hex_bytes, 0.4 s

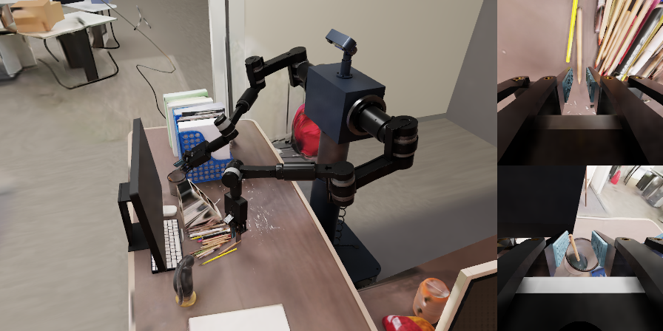R -340 994 1431, -78 61 15, 0 -25 97, 36. L -53 1108 1098, -2 100 -2, -68 0 73, 21. Camera 1154, 0 56 83, 100 0 0

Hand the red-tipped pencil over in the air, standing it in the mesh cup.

8008008008008008008D77DA80F8DA7FF7F97FFBA3
